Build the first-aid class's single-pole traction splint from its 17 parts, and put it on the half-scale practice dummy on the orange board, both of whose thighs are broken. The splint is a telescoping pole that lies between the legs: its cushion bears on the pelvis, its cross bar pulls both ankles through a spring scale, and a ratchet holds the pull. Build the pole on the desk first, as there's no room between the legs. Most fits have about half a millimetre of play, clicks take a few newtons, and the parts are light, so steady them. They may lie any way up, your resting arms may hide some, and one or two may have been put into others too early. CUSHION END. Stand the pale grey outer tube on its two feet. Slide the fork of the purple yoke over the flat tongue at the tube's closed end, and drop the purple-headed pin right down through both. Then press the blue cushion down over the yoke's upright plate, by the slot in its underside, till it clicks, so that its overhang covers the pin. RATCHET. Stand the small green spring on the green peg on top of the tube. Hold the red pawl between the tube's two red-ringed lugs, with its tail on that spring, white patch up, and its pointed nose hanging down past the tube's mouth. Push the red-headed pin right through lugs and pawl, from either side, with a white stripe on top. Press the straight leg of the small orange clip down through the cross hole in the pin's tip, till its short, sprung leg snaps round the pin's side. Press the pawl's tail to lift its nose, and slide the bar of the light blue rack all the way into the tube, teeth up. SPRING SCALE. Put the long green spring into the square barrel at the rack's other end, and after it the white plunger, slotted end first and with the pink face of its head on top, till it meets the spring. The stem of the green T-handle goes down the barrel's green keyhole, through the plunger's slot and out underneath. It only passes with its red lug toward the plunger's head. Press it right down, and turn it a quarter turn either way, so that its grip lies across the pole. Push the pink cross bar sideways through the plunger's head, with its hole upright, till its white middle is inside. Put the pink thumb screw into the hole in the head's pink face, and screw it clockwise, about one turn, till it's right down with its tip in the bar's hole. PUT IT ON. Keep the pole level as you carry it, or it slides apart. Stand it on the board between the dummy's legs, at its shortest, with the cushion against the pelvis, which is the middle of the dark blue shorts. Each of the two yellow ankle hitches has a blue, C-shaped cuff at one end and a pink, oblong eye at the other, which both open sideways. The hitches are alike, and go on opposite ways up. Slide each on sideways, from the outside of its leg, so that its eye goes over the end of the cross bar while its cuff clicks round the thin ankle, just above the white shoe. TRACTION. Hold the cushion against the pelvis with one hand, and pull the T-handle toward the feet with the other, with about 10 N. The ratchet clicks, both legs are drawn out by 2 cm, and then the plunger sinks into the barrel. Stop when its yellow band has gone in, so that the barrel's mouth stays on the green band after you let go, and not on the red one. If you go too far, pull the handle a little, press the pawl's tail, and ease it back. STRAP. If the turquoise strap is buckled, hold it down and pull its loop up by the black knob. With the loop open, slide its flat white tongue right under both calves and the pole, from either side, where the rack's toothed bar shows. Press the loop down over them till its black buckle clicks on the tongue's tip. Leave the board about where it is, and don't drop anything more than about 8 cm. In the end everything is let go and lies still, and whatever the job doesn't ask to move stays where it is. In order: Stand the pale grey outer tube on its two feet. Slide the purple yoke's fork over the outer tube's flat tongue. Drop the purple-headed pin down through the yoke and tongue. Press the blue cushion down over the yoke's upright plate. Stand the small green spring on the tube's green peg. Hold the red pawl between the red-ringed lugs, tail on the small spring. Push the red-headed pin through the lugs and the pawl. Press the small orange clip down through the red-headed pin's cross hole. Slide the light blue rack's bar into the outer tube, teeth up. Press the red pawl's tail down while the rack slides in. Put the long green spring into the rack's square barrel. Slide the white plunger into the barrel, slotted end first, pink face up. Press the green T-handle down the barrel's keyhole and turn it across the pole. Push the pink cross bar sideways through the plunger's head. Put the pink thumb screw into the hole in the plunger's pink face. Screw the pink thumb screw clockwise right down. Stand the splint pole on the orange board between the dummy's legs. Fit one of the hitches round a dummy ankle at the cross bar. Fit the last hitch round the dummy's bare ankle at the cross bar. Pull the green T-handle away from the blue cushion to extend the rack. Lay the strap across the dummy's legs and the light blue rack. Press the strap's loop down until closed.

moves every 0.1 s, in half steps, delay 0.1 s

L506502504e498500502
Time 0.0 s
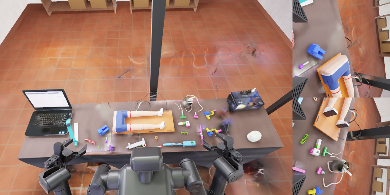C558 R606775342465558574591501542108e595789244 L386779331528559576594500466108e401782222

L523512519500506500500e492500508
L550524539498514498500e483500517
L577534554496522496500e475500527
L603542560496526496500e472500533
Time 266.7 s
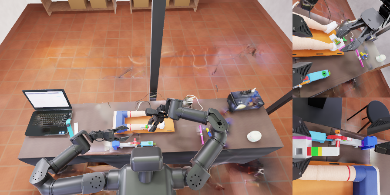C558 R504794359459589478483516597044e600713331 L467786349580550534507547412055e366738264

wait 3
L501500512506502502500e499498510
L508494532522510505500e500494536
L523484553540522508500e502490570
L539480560551534513500e511488599
L555482553557544513500e520488615
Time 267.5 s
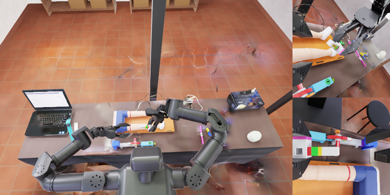C558 R504794359459589478483516597044e600713331 L472783358582546534491568428055e367736275

L568488536555552511500e531488622
L571500516549556511500e542492618
L564510500542552508500e544496603
L548514493528542508500e540498578
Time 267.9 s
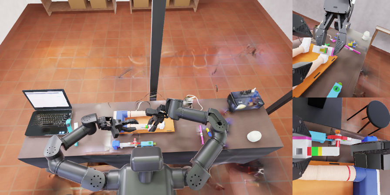C558 R504794359459589478483516597044e600713331 L486783361589543517464587467055e373735296

L526512493516526505500e527500548
L510504501506510500500e511500519
hold
hold
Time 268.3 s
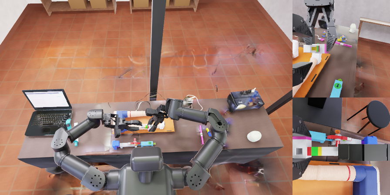C558 R504794359459589478483516597044e600713331 L489784360589544510459588477055e377734304

hold
hold
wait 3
L508502502500500500476
L514504505500500498476
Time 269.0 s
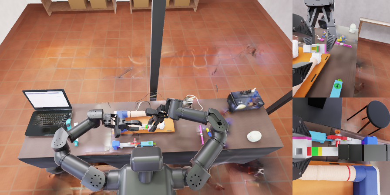C558 R504794359459589478483516597044e600713331 L490785360590543509459588477050e378735305

L516506507502500498482
L512508507502500500493
L512506505
L512504505
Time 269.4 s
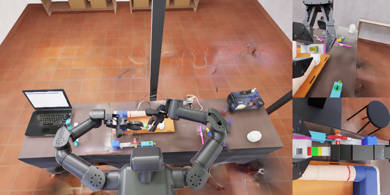C558 R504794359459589478483516597044e600713331 L493786360590543509460589477032e379735307

L512504505
L510504503
L508504502
L508502502
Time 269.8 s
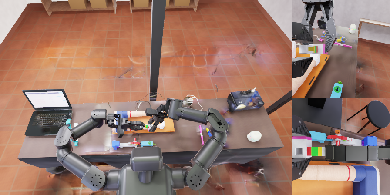C558 R504794359459589478483516597044e600713331 L495787361590543509460589477032e380735308

L508502502
L508502502
L508502502
L506502500
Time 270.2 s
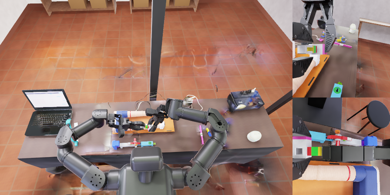C558 R504794359459589478483516597044e600713331 L496788361590543509460589477032e381736309

L506502500
L506500500
L506500500
L504500500
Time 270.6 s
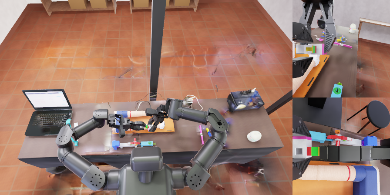C558 R504794359459589478483516597044e600713331 L497788361590543509460589477032e381736309

L506502500
L506502502
L506502500
L506502502
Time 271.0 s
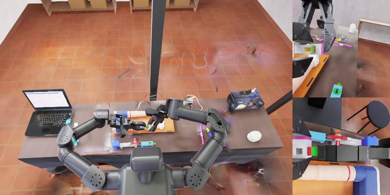C558 R504794359459589478483516597044e600713331 L498788361590543509460589477032e381736310

L504500502
hold
L502500502
L502500502500498500484
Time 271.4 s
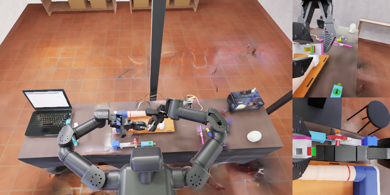C558 R504794359459589478483516597044e600713331 L498789361590543509460589477032e382736310

L502500502500498500484
L502498498500500500488
L500500500500500500495
hold
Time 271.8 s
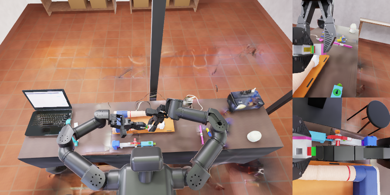C558 R504794359459589478483516597044e600713331 L499789361590543510460589477018e382736310

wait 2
L500500500500500500491
L500500500500500500491
L500500500500500500491
hold
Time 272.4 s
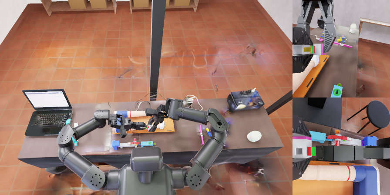C558 R504794359459589478483516597044e600713331 L499789361590543510460589477018e382736310

hold
hold
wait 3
R500500500500500500514
R500500500500500500514
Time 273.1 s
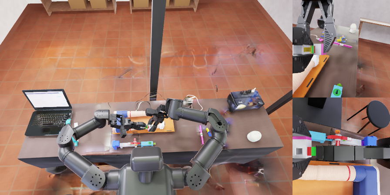C558 R504794359459589478483516597045e600713331 L499789361590543510460589477018e382736310

R500500500500500500512
R500500500500500500505
hold
hold
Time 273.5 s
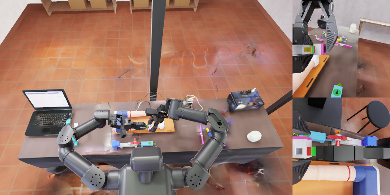C558 R504794359459589478483516597056e600713330 L499789361590543510460589477018e382736310

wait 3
R506484502
R512468507
R519446515
R525432519
R523416521
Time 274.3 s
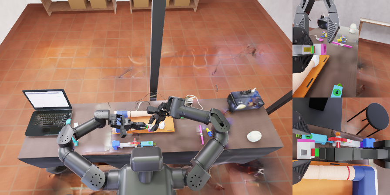C558 R507785360460589477482517597056e601710329 L499789361590543510460589477018e382736310

R519408517
R509442513
R502478508
hold
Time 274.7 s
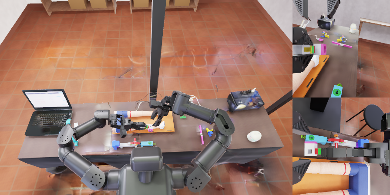C558 R509774363459589478483516597056e603705326 L499789361590543510460589477018e382736310

hold
R514508501e508504494
R552528503500502498500e535518478
R598556497502504496500e567536452
R627580479e588552427
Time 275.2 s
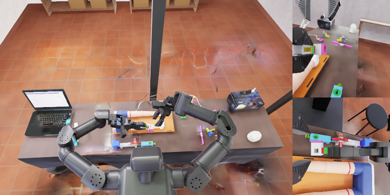C558 R519779364460590480484514598056e609709320 L499789361590543510460589477018e382736310

R633594451e593564407
R620596428e584568396
R595586417494500502500e568564400
R562564423494498504500e547554414
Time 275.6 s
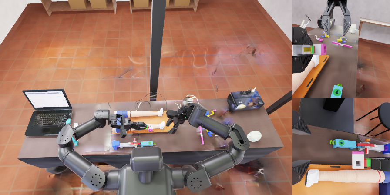C558 R544796352461590480484515598056e624720304 L499789361590543510460589477018e382736310

R533540448496498504500e525534443
R509518474e509514476
R500504492
hold
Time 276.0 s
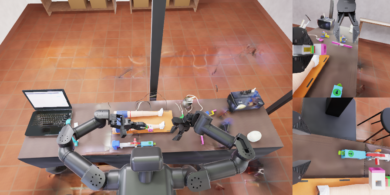C558 R548801346459589478483517597056e629725295 L499789361590543510460589477018e382736310

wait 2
L502500494496500498490e502500502
L509504478484500491490e504504504
L516508463469500484490e508508508
L516510455455498478490e511514513
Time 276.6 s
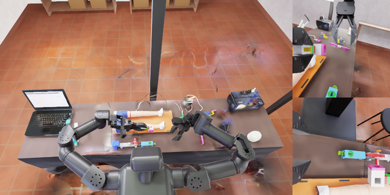C558 R548801346459589478483517597056e629725295 L501788357593537505466588467018e382737311

L514510459445494473490e513516515
L508508472442488471490e515518515
L500508494444482471490e515518515
L491512514445478473490e515518513
